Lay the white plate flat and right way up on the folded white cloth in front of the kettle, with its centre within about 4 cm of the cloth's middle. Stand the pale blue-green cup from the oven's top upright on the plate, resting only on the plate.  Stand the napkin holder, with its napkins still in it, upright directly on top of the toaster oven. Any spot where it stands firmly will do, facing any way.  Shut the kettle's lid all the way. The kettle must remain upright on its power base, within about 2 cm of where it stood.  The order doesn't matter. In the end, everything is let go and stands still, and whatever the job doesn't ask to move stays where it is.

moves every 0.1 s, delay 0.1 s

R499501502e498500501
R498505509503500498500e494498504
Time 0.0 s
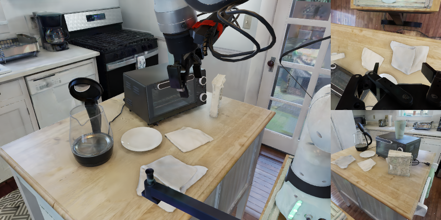C529 R516571399524596517453527416088e616500363

R495511518507500496500e486496508
R492519530511500494500e477494513
R486527539515500492500e468493519
R481534546519499491500e459493524
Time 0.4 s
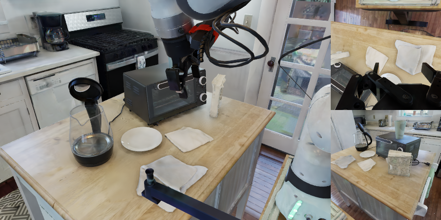C529 R515575406528593525455536418088e611499365

R476539550521497490500e452494528
R471544551523495490500e446497531
R466547550523492491500e442500533
R460551546523489493500e439505535
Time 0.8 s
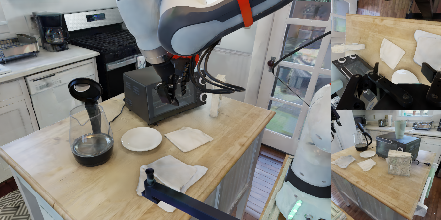C529 R509585419535583544463555426088e600498372

R454555541522486494500e437509535
R450558534520484496500e437514534
R448562526518482497500e437519533
R447564518514481499500e440522532
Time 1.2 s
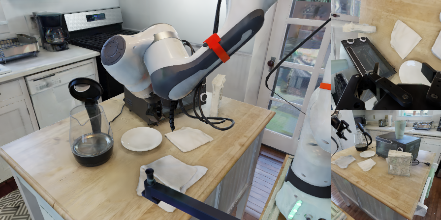C529 R498601432532568566478573436088e582500381

R447565510511480501500e444525532
R449564503508480502500e449527529
R454562497505481503500e454528526
R460557492503483503500e461527523
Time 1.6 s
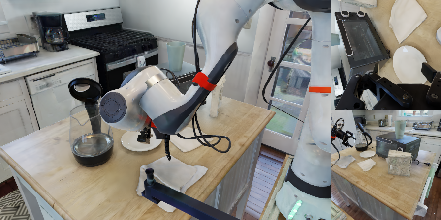C529 R482624434514558580494582442088e565508390

R466548489501486503500e468524519
R473537490500489503500e476519515
R480524493500492503500e484513511
R486512497500495502500e492507507
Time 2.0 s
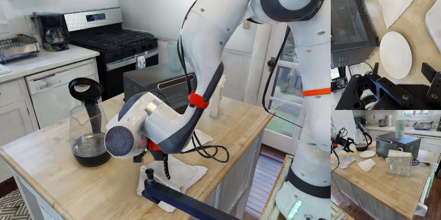C529 R475636431504557582500582443088e557514394

R491504500500498502500
R493499502
R494497502
R495498502
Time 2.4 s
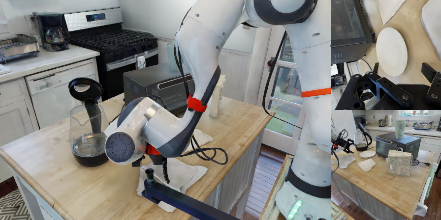C529 R474639430502557582501582443088e554515395

R496498502
R497499502
R498500501
hold
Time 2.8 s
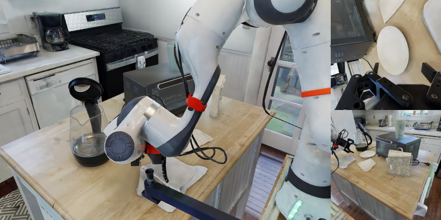C529 R473638430501557582500582443088e555515396

hold
hold
hold
R500505502500500500484
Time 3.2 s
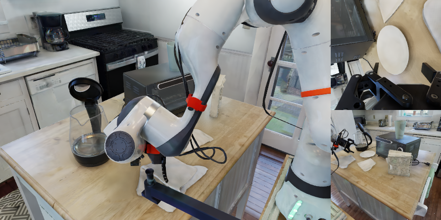C529 R473638430501557582500582443088e555515396

R499510505500500500484
R499515507500500500471
R499518508500500500481
R499520509500500500471
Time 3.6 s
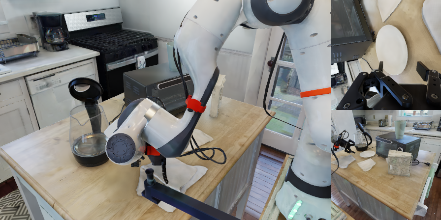C529 R472641431500557582500582443069e553517397

R498520510500500500478
R498521511500500500487
R498521511
R499516509
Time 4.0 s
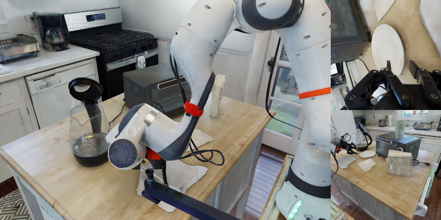C529 R472647433500557582500582443044e551520399

R499512511
R499507512
R499504513
R500503511
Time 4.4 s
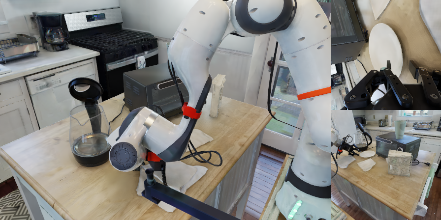C529 R472650436500557582500582443044e549522401

R501504510
R501504510
R502504511
R502504512
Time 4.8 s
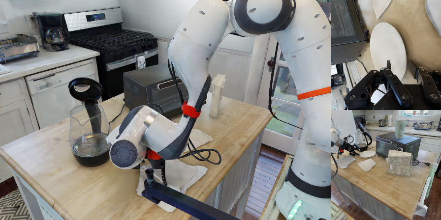C529 R471650439499557582499582443044e549522402

R502504510
R502504507
R502504504
R502504503
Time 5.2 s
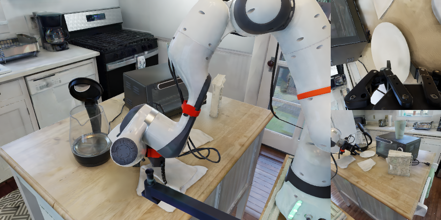C529 R471650441499557582499582443044e549522403

R502504503
R502504503
R502504501
R502504500
R502504499
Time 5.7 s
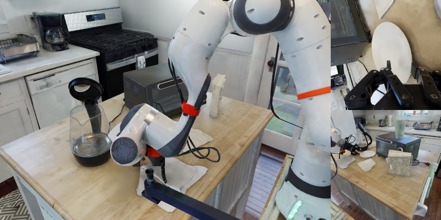C529 R471650442499557582499582443044e549522403

R502504499
R502504499
R502504499
R502504499
R502504499
R502504499
R502504499499500499460
R502504499499500499460
R502503499499500499460
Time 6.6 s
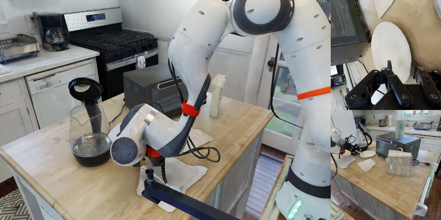C529 R471651442499557582500582443036e549522403

R502499499500500499468
R500496499501500499478
R499493499501500500487
R499492499501500500494
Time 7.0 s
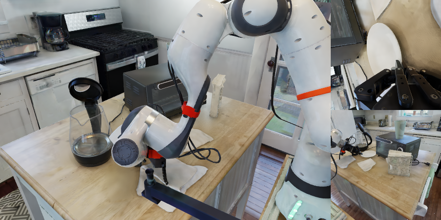C529 R472653442500558581500581442006e549523403

R499492499501500500494
R500493499501501500494
R501494499
R502496499
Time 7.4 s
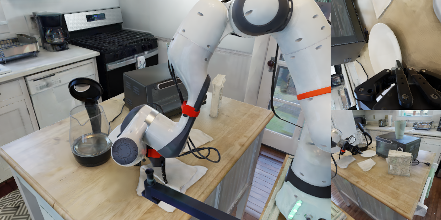C529 R471651442499558582500582442005e549523403

R503498499
R503500499
R504487497
R505474495
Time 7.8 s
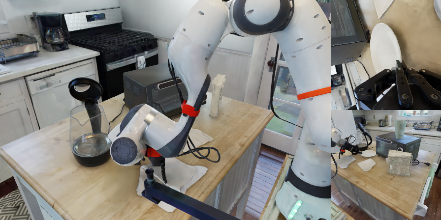C529 R471650441500557582500582443004e549522402

R508463489
R512456484
R512465488
R512475496
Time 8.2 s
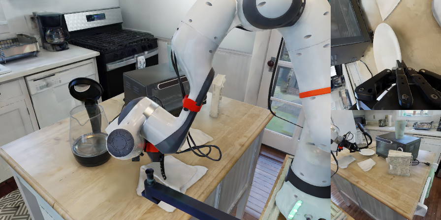C529 R472643437501559581500581441004e553518399

R510486502
R508493505
R506496505
R504496505
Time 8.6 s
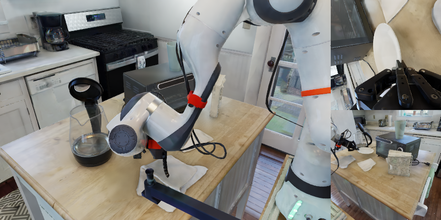C529 R474639436501558581500581442004e556515397

R503495505
R501495503
R500496501
R499498500
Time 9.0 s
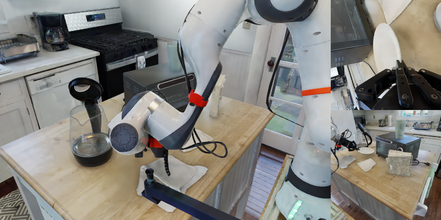C529 R475638437501558581500581442004e557514398

hold
hold
R498500501
R498500501
R498500501
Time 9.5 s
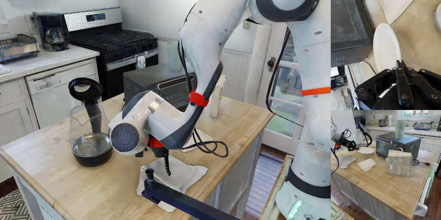C529 R475638437501558582500582442004e557514397

hold
hold
hold
hold
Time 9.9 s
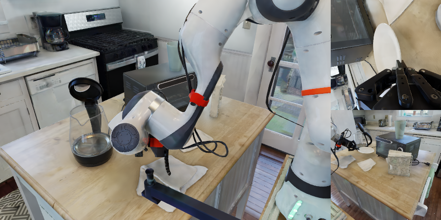C529 R475637437500557582500582443004e557514397

R508501488501496500496
R517500476501493500496
R518499475501493501496
R523496470501492502496
R525494467501491503496
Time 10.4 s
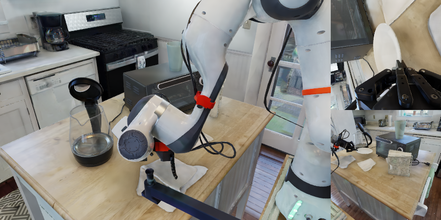C529 R479638431497556583506583444004e559512395

R528495462501490503496
R524495467500491504496
R524495466500491504496
R525495465500490504496
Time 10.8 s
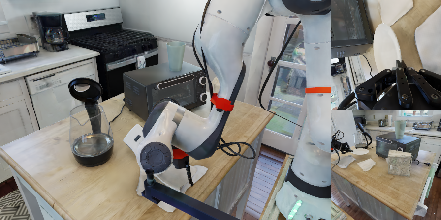C529 R485638423490554583510584446004e564508390

R527495461500489504496
R522495467500491504496
R523495466500491504496
R523495464499491504496
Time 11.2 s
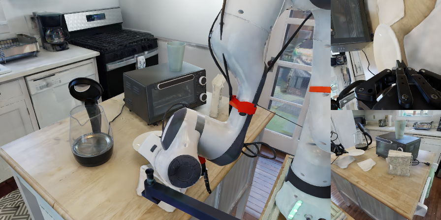C529 R493637413481553583515585449004e570505384

R526495460499490503496
R522495466499492503496
R524495465499492503496
R526496463498492503496
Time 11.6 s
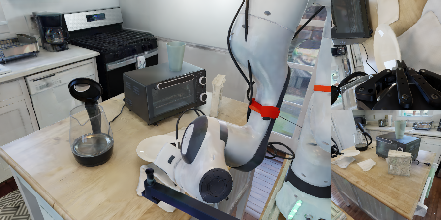C529 R500636402471550581520586454004e577502377

R530497459498491503496
R525496466498493503496
R523503469498494503496
R519510473497496503496
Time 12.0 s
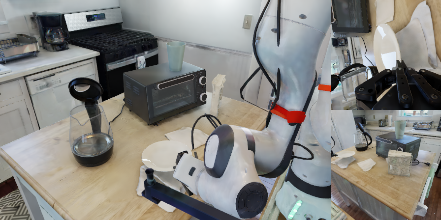C529 R506636394463549579524587457004e582501373

R518516474497497502496
R513515479497498501496
R508518484497500501496
R504519488497501501496
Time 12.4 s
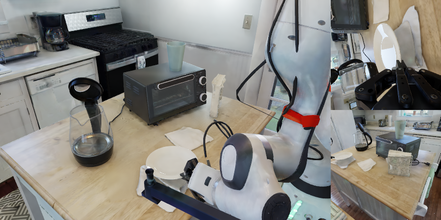C529 R511639389458549577525587459004e583500371

R501520490497501501496
R500520491497501501496
R498518491497502501496
R497517491497502501496
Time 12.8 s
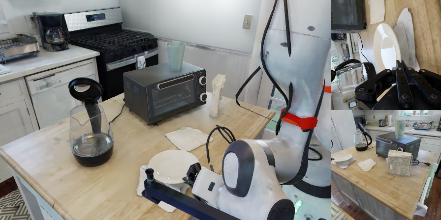C529 R513643388458549576526587459004e578502372

R496517491497502501496
R496517492498502501496
R496516493498502501496
R497513493498502501496
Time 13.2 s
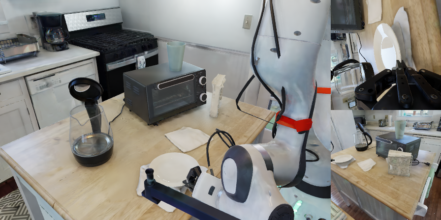C529 R513645388458549576525587459004e574503374

R497511493497502501496
R497508493497502501496
R496506494498502501496
R496506494498502501496
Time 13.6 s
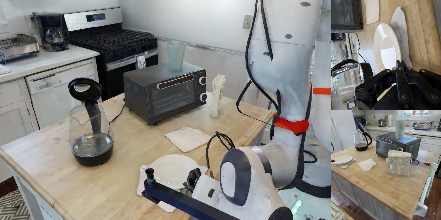C529 R513646387458549576525587458003e571504375

R497506495
R499505496
R500503498
hold
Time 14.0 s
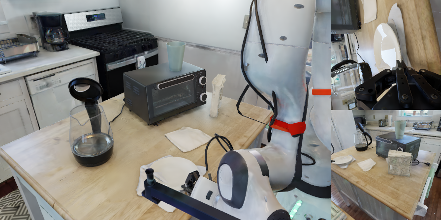C529 R512648386459550576524587456003e569505375

hold
hold
R501498501
R501498501
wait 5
R501498501500500500521
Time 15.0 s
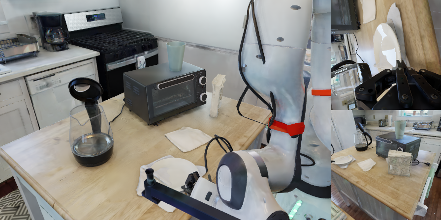C529 R512648386459550576524586456003e568506375

R501498501500500500521
R501498501500500500520
R501499500500500500511
hold
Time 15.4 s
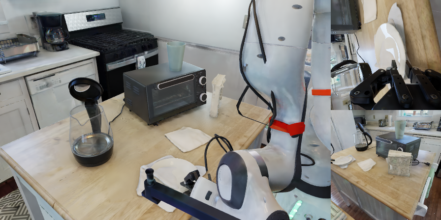C529 R512648386459550576524587456024e568505375

R502501499
R501501499
R501501499
R501501499
R501501499
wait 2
R505499491
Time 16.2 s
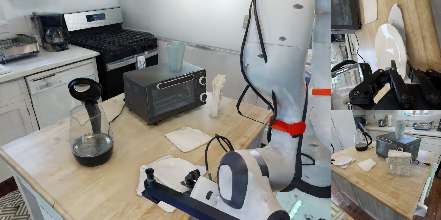C529 R512648386459550576524587457025e569505375

R509496483
R510488480498500499500
R509479481497499499500
R505461487493499496509
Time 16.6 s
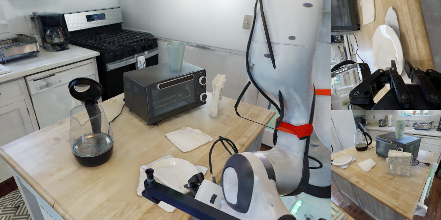C529 R515647381460551576524586455025e573504373

R501445494490498494509
R497436501489497495512e652492463
R492430505490496498505e646503476
R487440507494496504500
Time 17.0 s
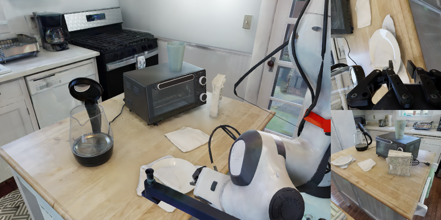C529 R519639377469564571532577445038e596499366

R490458504497495505500
R498481503498496502500
R502497503498498499500
R501503502498499497500
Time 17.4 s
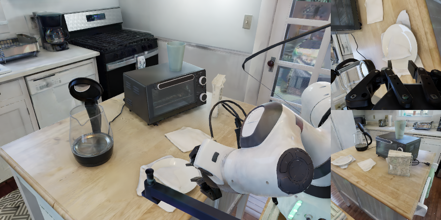C529 R516625379463563568529577444040e621501363

R500504500498499497500
R499504499499499497500
R500503499
R500503499
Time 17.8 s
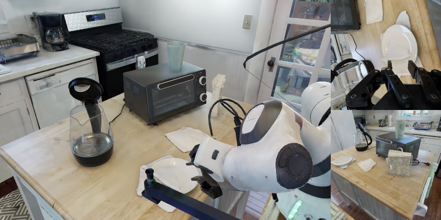C529 R516625379463565567531576443040e621501363

R500502499
R500502499
R500501499
hold
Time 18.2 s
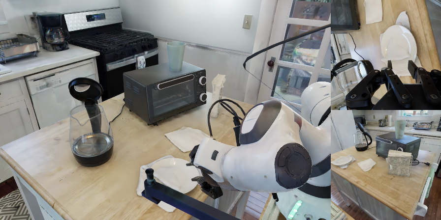C529 R516626379464565567532576443040e621501363

hold
R498499499
R498499499
hold
hold
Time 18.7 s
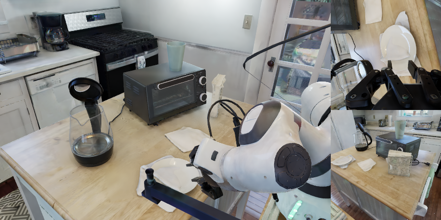C529 R516626379464565567532576443040e621501363

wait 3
R498498501500501500500e499500500
R493495501499502500500e496499501
R485490502497505498500e490497503
R476484504495507497500e482496505
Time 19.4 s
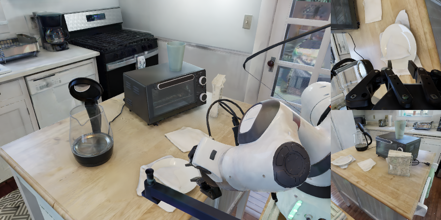C529 R515625378464566566531575442040e620501363

R466477510494510495500e473494507
R458471518493512493500e465493510
R451467528491515491500e457492513
R446464539488516490500e451493517
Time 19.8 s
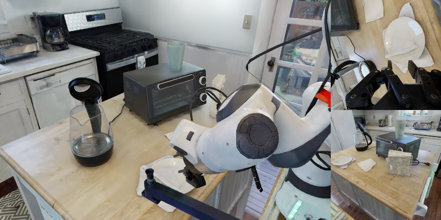C529 R503616382474573563527569432040e614499366

R444462552486518489500e446494522
R444461567485518489500e443496527
R447460582483518489500e442498531
R453460596482518489500e442502535
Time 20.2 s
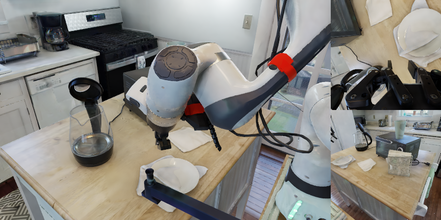C529 R489604398489582556520557420040e603498371

R462460609481517491500e443505539
R472460618480516493500e446508542
R484461625481514495500e450511544
R496461628482512496500e454514545
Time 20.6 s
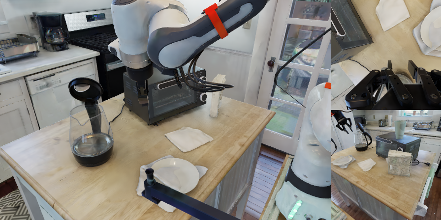C529 R480592434504592539507538408040e590499382

R507461626483510498500e458517546
R516462622485508500500e462519547
R525462618487507502500e468520548
R531463609489505503500e472521546
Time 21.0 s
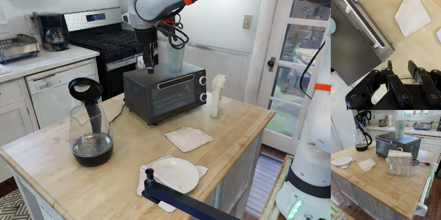C529 R485580474508597522496522403040e580502395

R535464598492503504500e476522543
R535466585494501504500e480521540
R534468572496499503500e484520536
R530472559497498502500e486519532
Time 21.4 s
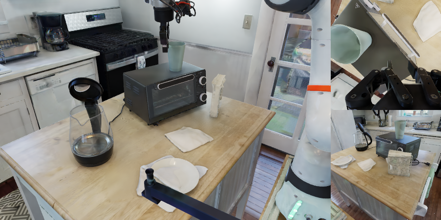C529 R500569509503599514491514401040e575508407

R525476547498498502500e489517528
R518481535e491515522
R511487522e493511516
R504492511e494508510
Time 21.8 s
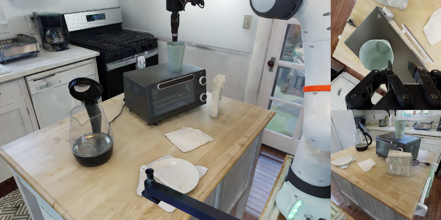C529 R508563521501599513492513401040e573511413

R499495503
R498497500
R499497498
R500497498
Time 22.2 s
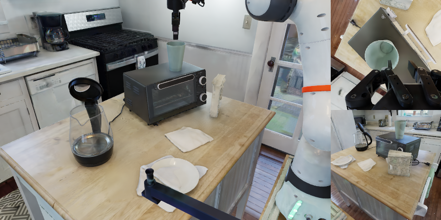C529 R508562523501599513492513401040e572513415

R501497497
R501497498
R501498499
hold
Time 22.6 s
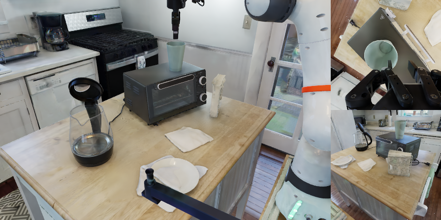C529 R508562523501599512492512401040e572513416

hold
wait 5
R500513501
R501524503
R501525503
